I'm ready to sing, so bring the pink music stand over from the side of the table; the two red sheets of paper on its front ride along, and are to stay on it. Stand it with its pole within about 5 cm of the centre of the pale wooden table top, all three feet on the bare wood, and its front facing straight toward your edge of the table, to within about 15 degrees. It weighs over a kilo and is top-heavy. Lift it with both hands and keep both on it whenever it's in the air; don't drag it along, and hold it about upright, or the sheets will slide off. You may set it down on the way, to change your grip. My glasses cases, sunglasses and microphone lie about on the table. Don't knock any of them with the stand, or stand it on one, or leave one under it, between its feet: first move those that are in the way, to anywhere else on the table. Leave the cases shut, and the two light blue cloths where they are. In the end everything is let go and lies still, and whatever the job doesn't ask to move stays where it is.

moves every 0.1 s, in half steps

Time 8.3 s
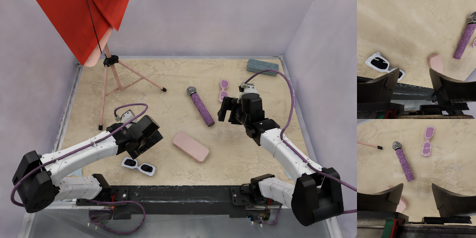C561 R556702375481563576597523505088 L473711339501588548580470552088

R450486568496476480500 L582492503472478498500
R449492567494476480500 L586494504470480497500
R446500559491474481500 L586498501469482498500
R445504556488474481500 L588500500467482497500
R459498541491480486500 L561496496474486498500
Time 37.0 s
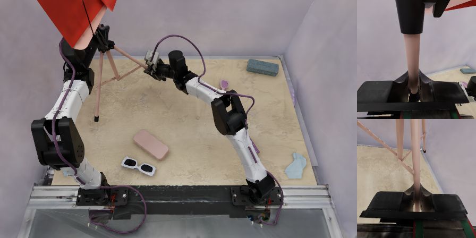C561 R463695428409517537530468590011 L432639427526478594596500473017

R497536492491498497490 L502518510
R497536492490498496490 L500518508
R497536492491498497490 L500518508
R497536492491498497490 L500518508
R497534492491498497490 L500516508
R497534492491498497490 L500516508
R498534493491498497490 L499516507
R498532493491498497490 L499514507
R497526494494498497490 L499508504
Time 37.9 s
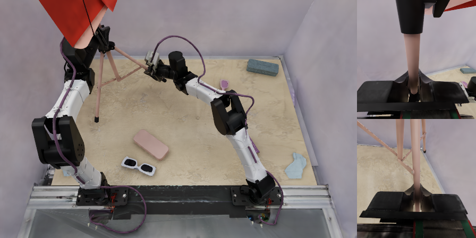C561 R463697428409518537530470590011 L432641428526480594596499473017

R497518494
R498512496 L501494496
R498506496 L500490494
R498506496 L500490494
R498506496 L500490494
R498506496 L503490494
R500506497 L501490496
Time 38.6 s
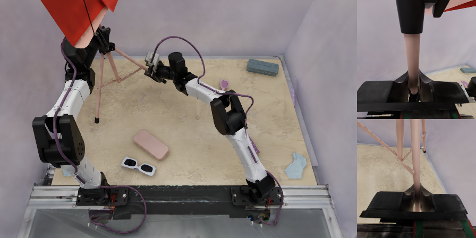C561 R463699427409519536530471591011 L432643429525481595596498474017

R499504499 L500488494
L500486494
L500486494
R500502497 L503486494506502503490
R503500497 L505486494506502503490
R515500487501506499490 L518484489506508503490
R526498478500512500490 L529484486507512501490
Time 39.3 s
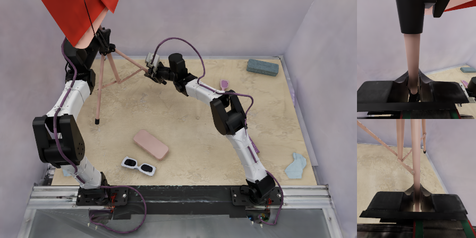C561 R463701426408519535529472591011 L432645429526483595596497473017

R548494463501522499490 L552478477507522501490
R569480458501534499490 L572462469513530501490
R557464477507532498490 L563446471518526501490
R560454479511536500490 L570432466523528502490
R559452478514538502490 L574428462526532502490
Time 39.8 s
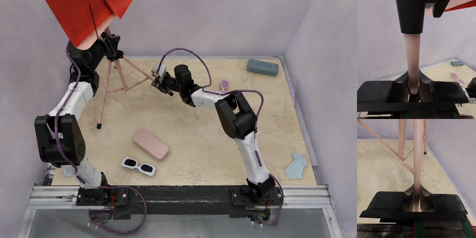C561 R472705416414523545539475589011 L441650426538488592592493461017

R563454474513538501490 L575430460524532503490
R568452471513542501490 L585428456526536502490
R568450468516542501490 L585428453527536500490
R563454471514540502490 L578430455527534500490
R568454468516542501490 L585432453525536499490
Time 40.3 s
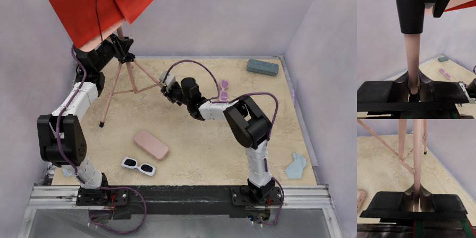C561 R484704406424524561555474579011 L454649422555487582582492444017

R568456465516544501490 L587434450525538499490
R560460468513540501490 L576438456523532499490
R565462465513542501490 L583442454521536498490
R565464462510544501490 L587446453520538496490
R560468468510540501490 L578450460518534498490
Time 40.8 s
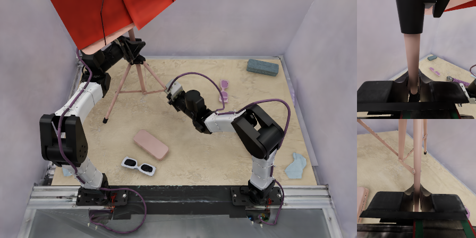C561 R494702396438523575570471566011 L467647416570484569569493428017

R565470465508542500490 L586452460517536497490
R567472464507544501490 L592456460517540497490
R561476469507540501490 L582462467514534497490
R567478464504544501490 L591464467511538497490
R566480461504546501490 L595466465511540497490
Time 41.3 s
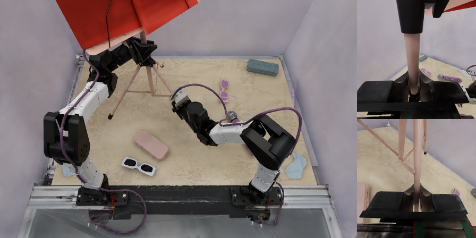C561 R502700387453521586580469551011 L479645410581481555555494417017

R561482469504542501490 L585470470510536498490
R567484464504546501490 L592474465508538497490
R568486462504546498490 L593478464507540498490
R563488468503542497490 L581484469506536500490
R569490463503546497490 L588486467504538498490
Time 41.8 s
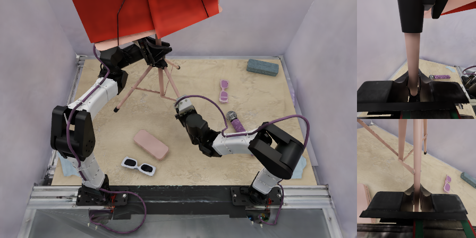C561 R508698379470519593589470535011 L492642405590478537537496407017

R571492459501548496490 L589492466503538500490
R567496466500542494490 L577498473500532500490
R571498465500544494490 L581502472499534501490
R568498468500542492490 L575504475499532501490
R564500472500540492490 L569506479497528503490
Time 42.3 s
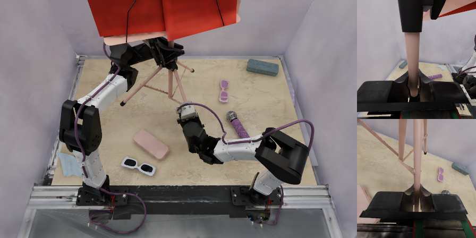C561 R515697371488518598594472517011 L505640399596476517517498401017

R566502474500538492490 L564510481497526503490
R563502476498536490490 L559512484497522503490
R557502482500532489490 L549512488497518503490
R553506487500528489490 L541518494496514504490
R548510493500526489490 L534520499496510504490
